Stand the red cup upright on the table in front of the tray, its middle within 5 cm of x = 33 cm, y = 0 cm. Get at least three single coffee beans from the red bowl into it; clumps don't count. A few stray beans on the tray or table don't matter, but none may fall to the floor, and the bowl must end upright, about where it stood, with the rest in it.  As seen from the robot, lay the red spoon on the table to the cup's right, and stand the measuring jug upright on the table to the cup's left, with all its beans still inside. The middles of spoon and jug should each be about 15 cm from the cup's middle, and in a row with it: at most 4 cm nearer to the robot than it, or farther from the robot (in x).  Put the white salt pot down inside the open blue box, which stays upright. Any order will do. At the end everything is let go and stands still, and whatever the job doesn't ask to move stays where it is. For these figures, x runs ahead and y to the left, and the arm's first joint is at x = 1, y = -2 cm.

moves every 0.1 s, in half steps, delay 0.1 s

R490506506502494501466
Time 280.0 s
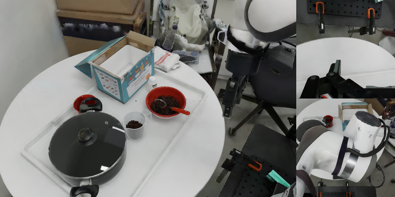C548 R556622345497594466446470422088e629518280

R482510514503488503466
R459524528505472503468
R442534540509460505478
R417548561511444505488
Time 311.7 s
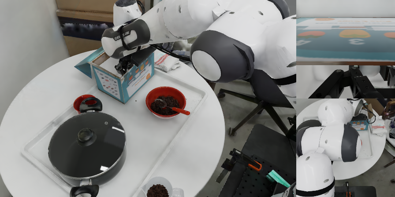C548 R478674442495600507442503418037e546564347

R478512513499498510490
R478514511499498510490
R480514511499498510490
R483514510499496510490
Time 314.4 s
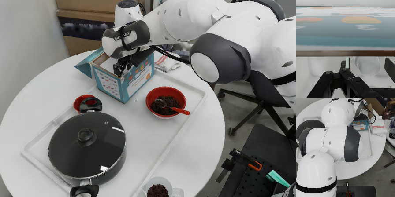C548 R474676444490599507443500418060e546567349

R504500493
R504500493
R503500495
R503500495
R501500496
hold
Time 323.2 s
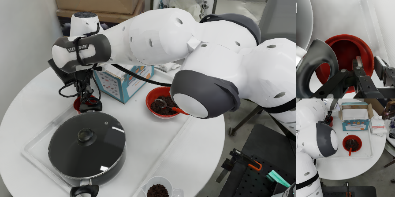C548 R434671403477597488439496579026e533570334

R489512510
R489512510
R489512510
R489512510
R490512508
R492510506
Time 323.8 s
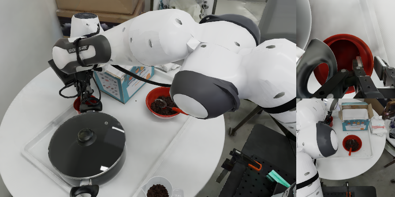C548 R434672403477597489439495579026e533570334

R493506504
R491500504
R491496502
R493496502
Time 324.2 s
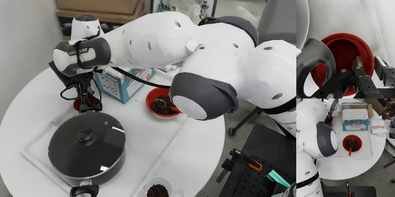C548 R434673403476597489438494578026e532571334

R497498503
hold
hold
hold
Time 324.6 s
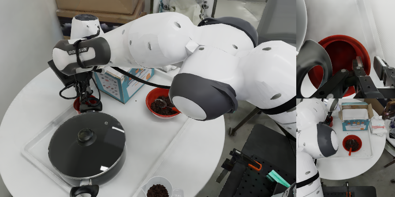C548 R433673404475596489438493578026e532572334

R503500497
R501498496
R501498496
R501498496
R503498497
hold
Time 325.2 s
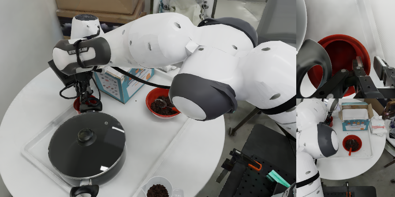C548 R433673404475596489438493578026e532572334

hold
R502498499500502500474
R502498499500502500474
R502498499500502500477
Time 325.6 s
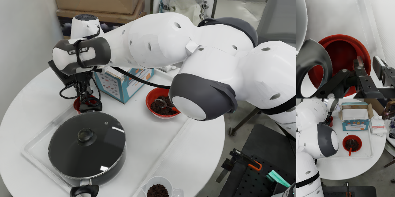C548 R433673404475596489438493578019e532572334

R502498499501500498487
R502500499501500498494
R502502501501502498494
R502502501502502499495
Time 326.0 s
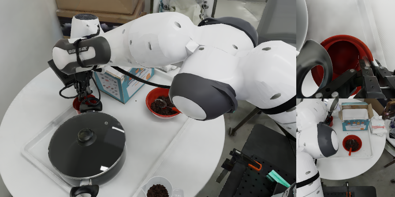C548 R433673404475596488438494578006e532572334

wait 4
R498500501499506502495
R491498502497510503495
R483494502495516505495
R474492503492520508495
R467490501491528512495
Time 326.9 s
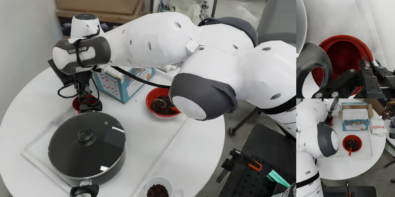C548 R432673404475596488442495581006e532572334

R463488500490536514495
R466490495490548514495
R475492487491556512495
R481494476489562510495
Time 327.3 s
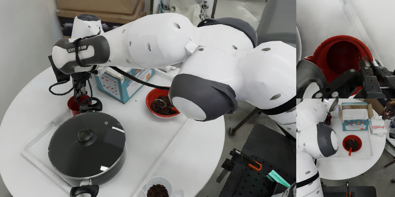C548 R429672404468594490458496591006e532572333

R488492466490566508495
R493492457491560504495
R490490454493556504495
R486490451493546504495
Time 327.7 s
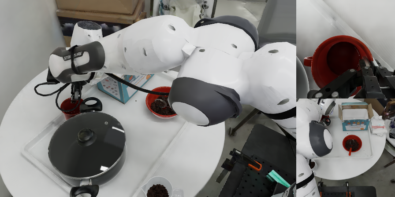C548 R426672400464593496487499599006e531569328

R486490453495540505495
R493490465495530505495
R498490477495522503495
R503488488495514503495
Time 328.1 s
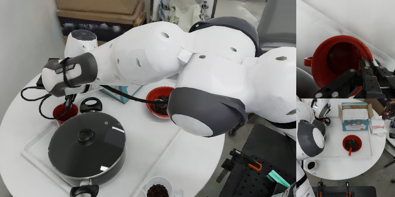C548 R423672393463593501505501600006e529566322

R505488497497508503495
R504488499497504503495
R504488499
R502488499
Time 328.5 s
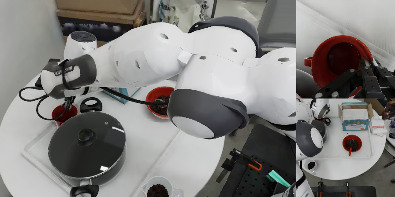C548 R423673393463593502508502600006e529566321

R502488499
R502488499
R501488498
R499490498
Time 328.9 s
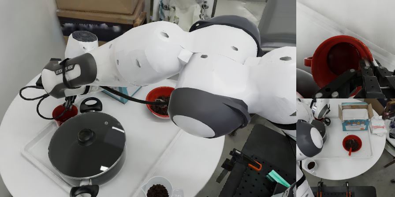C548 R423672393462593501510502600006e529565321

R499494498
hold
R497502497
R496504499
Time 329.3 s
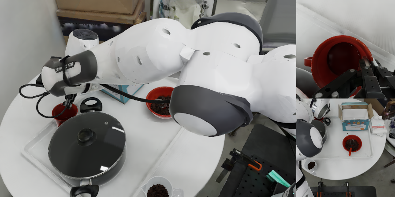C548 R424671393462592501510503599006e529564321

R496502499
hold
hold
hold
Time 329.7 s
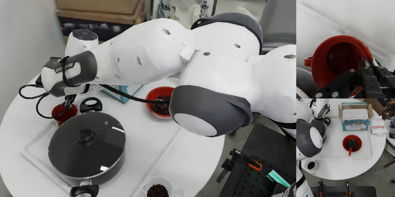C548 R423671392462592501509503600006e529564321

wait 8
R495488503
R493476504502500501495
R489444503501500502495
R486414505
R493372502501502502495
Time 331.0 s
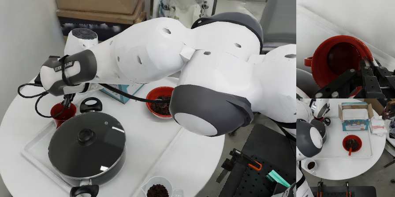C548 R422668393460592502509502600006e530562321

R502344501
R514324493499500496495
R525316486500500494495
R561336467500482492495
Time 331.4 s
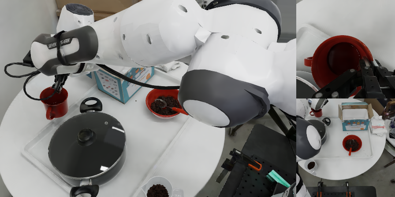C548 R419647395456590503507500600006e534554319

R595360449501466490495
R631416429501446488495
R654456419504434486495
R667488410504428486495
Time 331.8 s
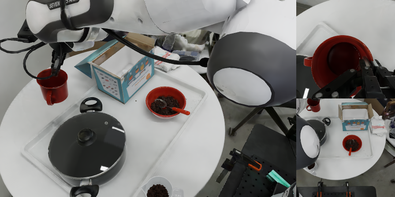C548 R426626391456590498490498599006e542541317

R667504402504424486495
R666506398503422488495
R666502400503420488495
R665498401503420490495
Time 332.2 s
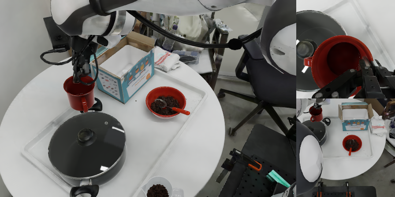C548 R446626380464592486454495589006e555529314

R666496406503420490495
R666496408503422490495
R665496410503422490495
R663496409505422491495
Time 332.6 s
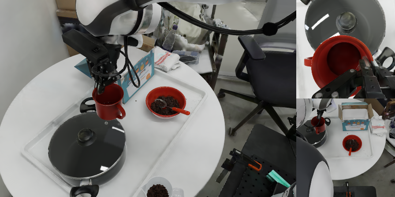C548 R466627369474594477423494563006e567521312

R663496411505422491495
R662496413505422491495
R664498414505422491495
R664502416505422491495
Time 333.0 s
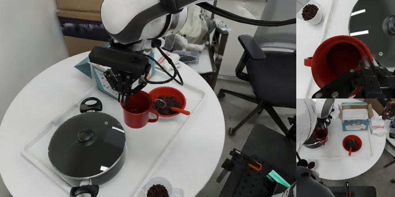C548 R485627358487595472404495528006e580515309

R665508418505422491495
R662532419505424491495
R662554421506424491495
R640596432506438493495
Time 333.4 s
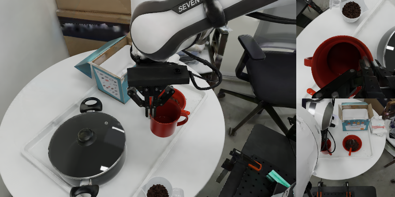C548 R505630347501596472401498488006e593512305

R616628444505450495495
R585652463505468497495
R560662479503480495495
R538650491503490495495
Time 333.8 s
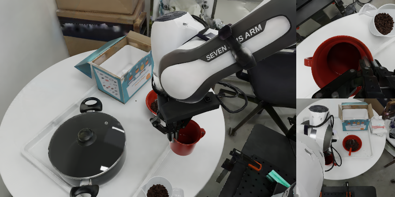C548 R520647338508597475406499465006e596512304

R522634496502496494495
R511608499500498494495
R506586500500498494495
R504562501
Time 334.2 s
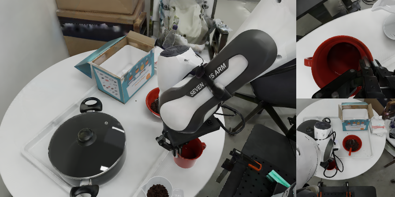C548 R523666337509597476407499462006e583514307

R501544502
R499530504
R497522503
R497516503
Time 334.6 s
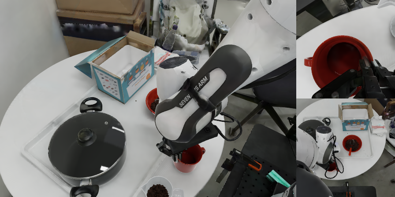C548 R524672337510597476408500462006e576517308

R498510501
R499508502
R499506502
R499506502
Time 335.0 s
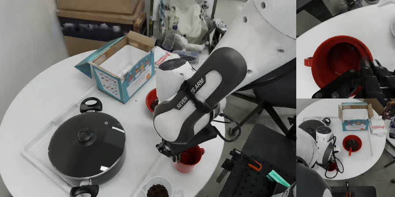C548 R524673337510597476408500462006e574517308

R499504502
R499504502
hold
hold
hold
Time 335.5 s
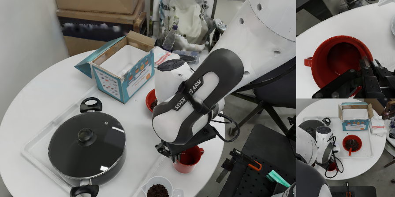C548 R523674337511597477408501461006e573517309

hold
R504498501
R502498499
R503498497
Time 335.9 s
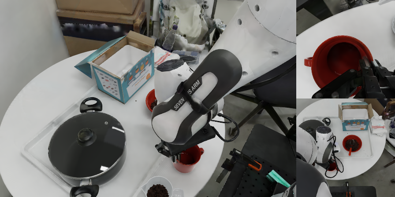C548 R523674338511597477408501461006e572518309

R501498496
R501498498
hold
hold
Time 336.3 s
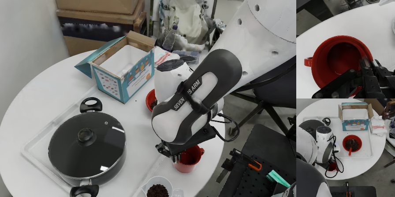C548 R524674337511597476408501461006e572518309

hold
R500498500500500500527
R501498498500500500527
R500498500500500500525
R501498498500500500515
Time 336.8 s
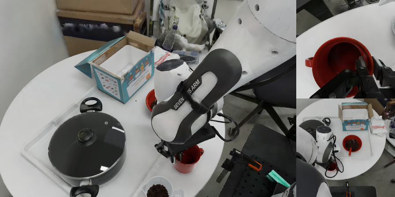C548 R523674338511596476408501461022e572518309

R502498499500502500506
hold
hold
hold
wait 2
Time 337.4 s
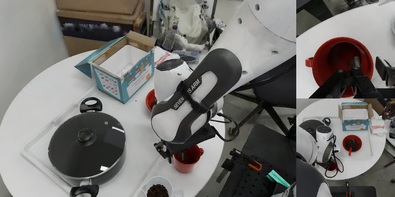C548 R523674338511596476408501462033e573518309

hold
hold
hold
hold
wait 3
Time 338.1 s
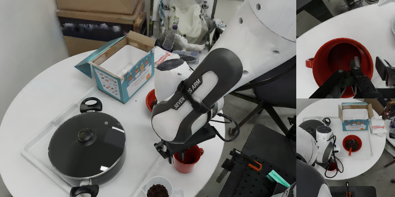C548 R524674337511596476407501462033e573517309

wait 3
R499488502
R499476502
R499448502
R501422502
R507412537498492499512
